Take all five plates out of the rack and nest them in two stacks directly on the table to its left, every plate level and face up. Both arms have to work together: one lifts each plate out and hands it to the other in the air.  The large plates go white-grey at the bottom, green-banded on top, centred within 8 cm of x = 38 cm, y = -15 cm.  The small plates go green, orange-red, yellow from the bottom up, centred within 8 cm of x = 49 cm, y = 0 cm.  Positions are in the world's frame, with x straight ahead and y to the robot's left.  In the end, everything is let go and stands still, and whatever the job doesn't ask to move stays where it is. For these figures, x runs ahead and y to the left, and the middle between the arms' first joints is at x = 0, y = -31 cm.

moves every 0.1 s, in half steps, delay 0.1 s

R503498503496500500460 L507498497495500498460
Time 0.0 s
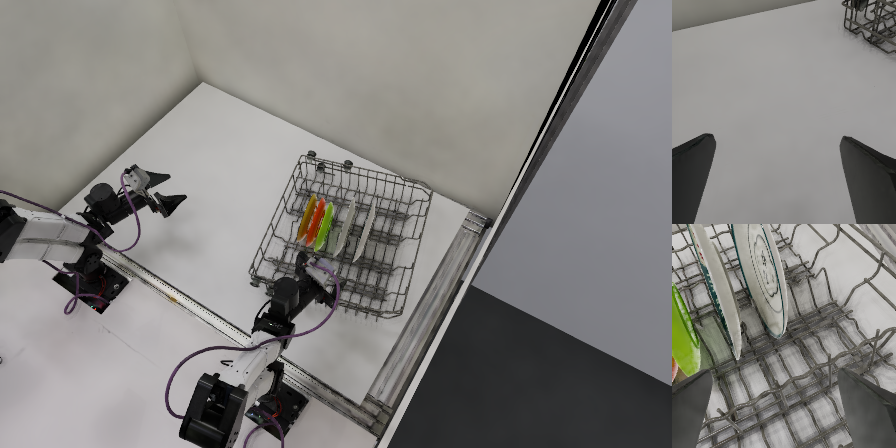C558 R507775389565514575574511433086 L394775459577500563563506423085

R505496509494500500460 L513496495490500495460
R511490517486500501465 L530490488477502492465
R515478526483500500492 L547480484466502485493
R523458536480502497495 L564466482455502479500
R526452539475502497500 L568464482450500477500
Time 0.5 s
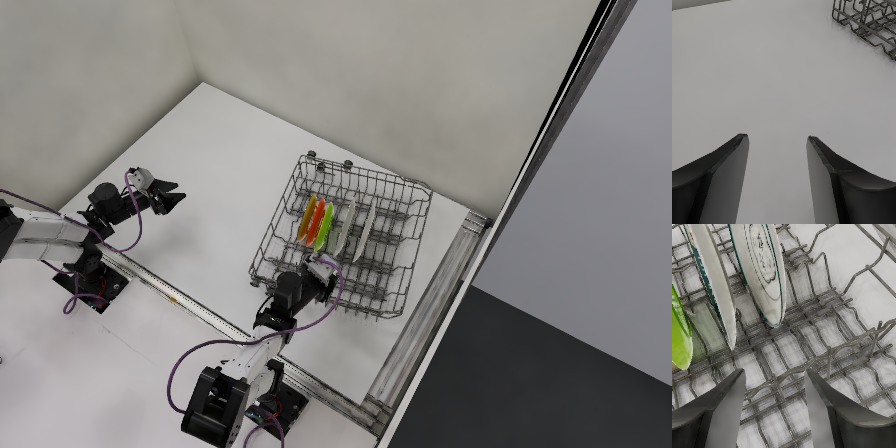C558 R508776391564523573574507433040 L399775456579506560561496421041

R530458538469504497500 L566474481444498477500
R529464536463504497500 L565482479440496478500
R528468532461504498500 L563484480438496479500
R525472531459504499500 L563478480439496476500
R516480519467502498500 L544480487454496481500
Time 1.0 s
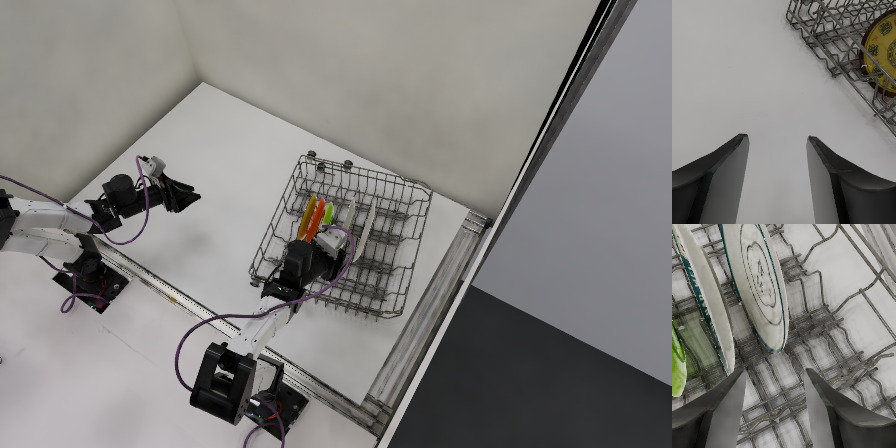C558 R513770399565537566573494432040 L411772451581516556557464426041

R512484515471502498500 L540480487459496482500
R508488510473502498500 L538480487464498484500
R510482515475502497500 L542474488466498483500
R508476516483500496500 L538472492473498485500
R508478514485500495500 L531472492477500485500
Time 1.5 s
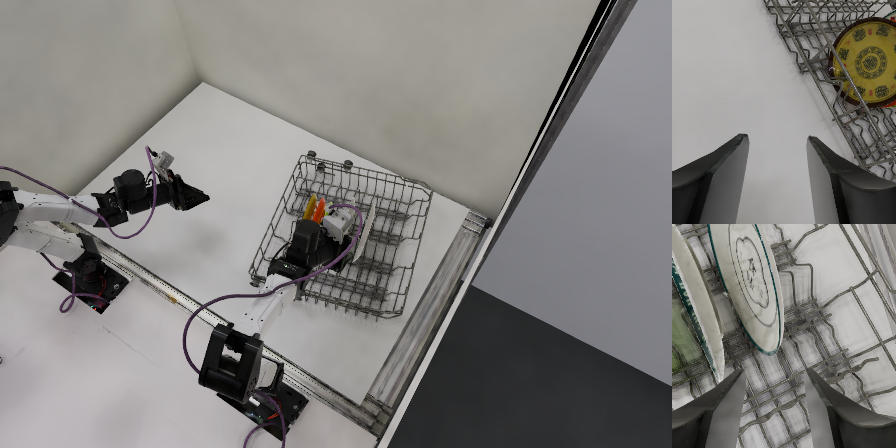C558 R516770401565548559572484433040 L417772449582523552555446437041

R506478510488500496500 L529472491480500486500
R508476514490500495500 L529472491482500486500
R508474516490500495500 L532470490482502486500
R508474514490502495500 L532470490482502486500
R510474513492502495500 L531470490484502487500
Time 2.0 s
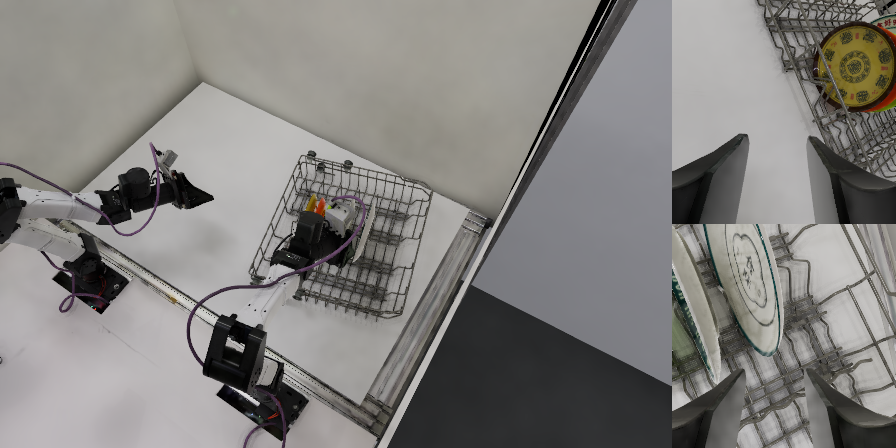C558 R517770402564553555573480434040 L420772448582526551554437444041

R507476512493502494500 L525470492489502487500
R504478509497500493500 L520472492492502490500
R502476510500500494500 L517474495495502491500
R502474510502500493500 L517472495497502493500
R502474510502500493500 L516472496499502492500
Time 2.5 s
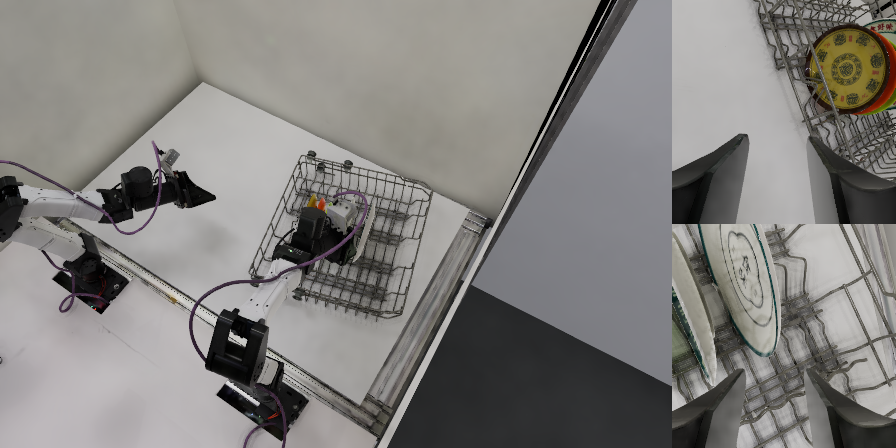C558 R517771402565555553572477435040 L421771448582526550553434447041

R502474512502500495500 L516474496499502492500
R502476510 L514476497500502494500
R503482507 L508484499
R501494502 L504492499
hold
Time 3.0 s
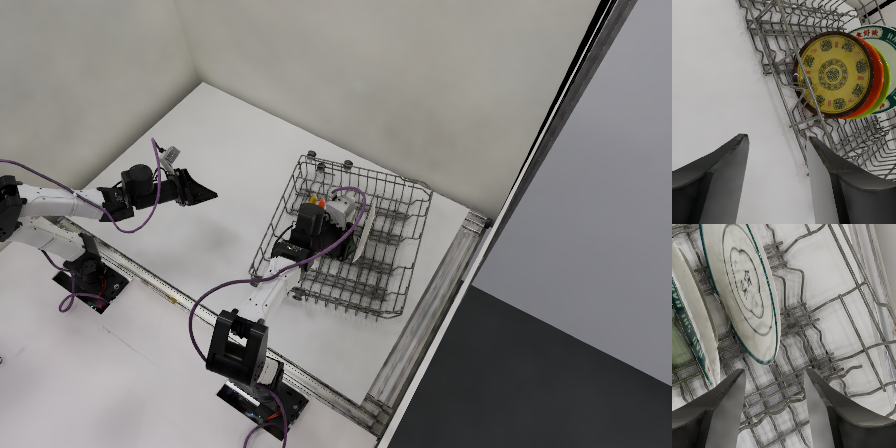C558 R518767404566553553572477434040 L423768447584524549551432447041

hold
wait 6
R507508506498500501500
R515516511494502502500
R524526518493504503500
R534528521491506504500
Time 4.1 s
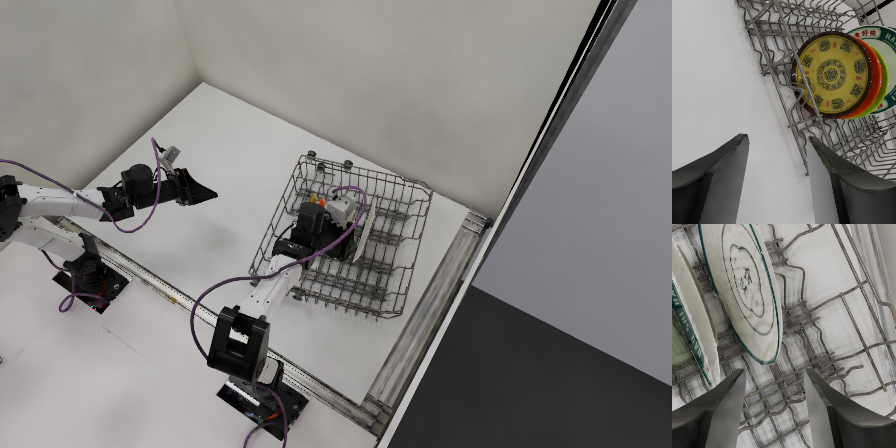C558 R518770406566555551572475435040 L423768447584524549550432447041

R540530519491508504500
R544528519493508503500
R544526515493510503500
R542524514494508502500
R536516510496508501500
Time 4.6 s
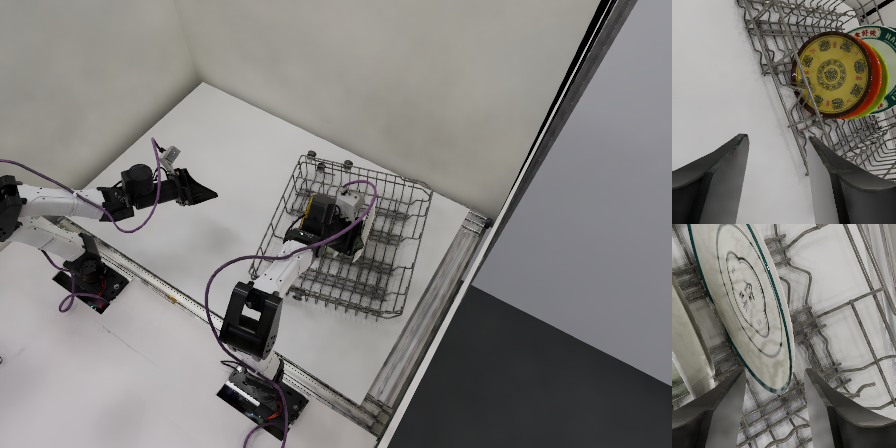C558 R524776411565561546571473435040 L423768447584524549550432447041

R529510504498506501500
R521502498500504500479
R516498496502504499479
R513496495502504499485
R511496496
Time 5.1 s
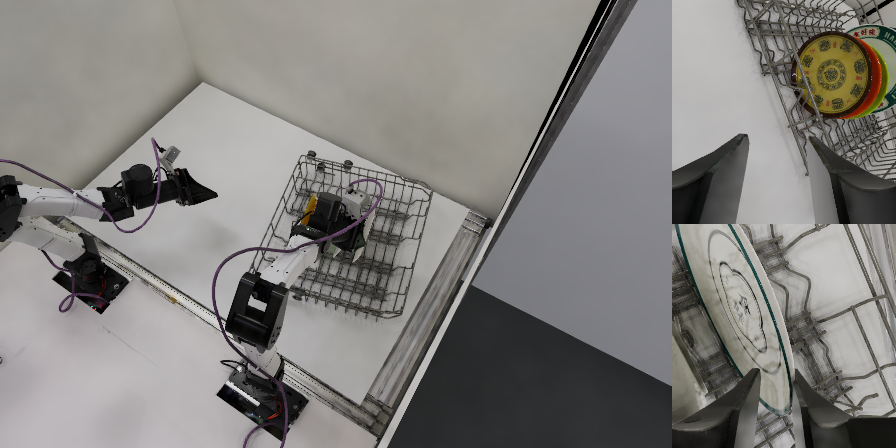C558 R526778412566562544570472434020 L423768447584524549550432447041

R511496496
R511496496
R511498496
R502496499502500499489
R490494502502498499489
R487494505502496499483
